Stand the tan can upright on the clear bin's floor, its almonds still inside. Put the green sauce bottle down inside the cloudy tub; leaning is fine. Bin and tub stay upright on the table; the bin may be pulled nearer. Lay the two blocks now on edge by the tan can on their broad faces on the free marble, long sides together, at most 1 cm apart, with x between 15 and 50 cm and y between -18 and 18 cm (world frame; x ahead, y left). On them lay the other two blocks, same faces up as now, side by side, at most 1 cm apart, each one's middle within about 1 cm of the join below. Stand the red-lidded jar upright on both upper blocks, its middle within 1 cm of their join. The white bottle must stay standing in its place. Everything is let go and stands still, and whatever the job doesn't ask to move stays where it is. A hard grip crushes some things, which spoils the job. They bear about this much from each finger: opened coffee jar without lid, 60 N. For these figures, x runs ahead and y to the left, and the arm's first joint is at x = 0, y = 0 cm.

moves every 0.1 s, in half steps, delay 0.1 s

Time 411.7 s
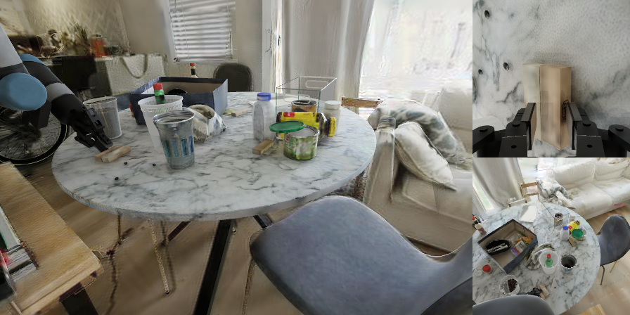C527 R403561397565571472436571529026

R496496500
R494492500
R487470505
R480448509
R485412511
R493382509
R521352504
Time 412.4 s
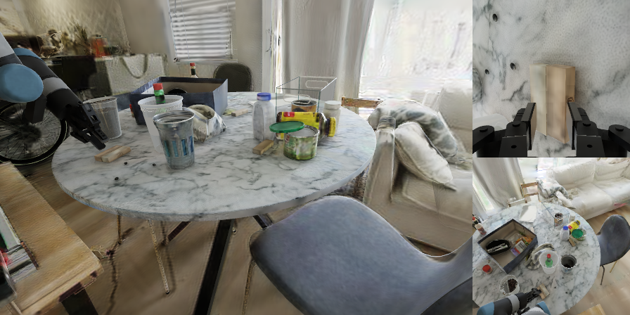C527 R401556397564571471435570529026

R544332497
R579324486
R604324480498496501500
R632346472492482508505
R653370466484466513505
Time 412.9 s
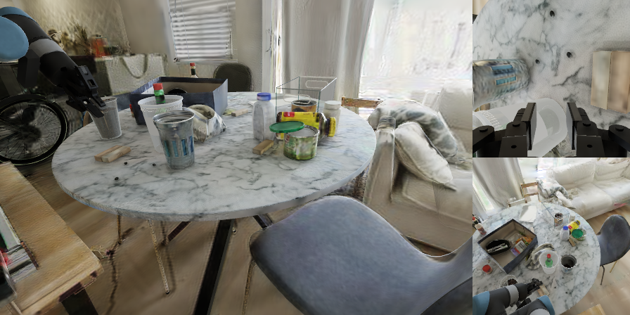C527 R409533396564571471435570528026

R666408462473442524509
R636438468476446521509
R649460467468426527507
R652476468461410532508
R624484476467422525506
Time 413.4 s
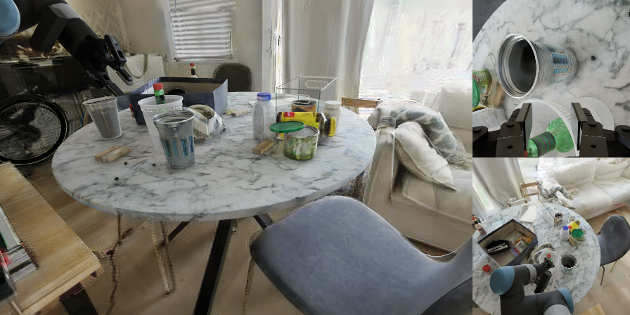C527 R430520391562576479423564502034

R636488473462406529500
R640492471458390529507
R650496469454374530506
R654508468450360526505
R658518468450350521505
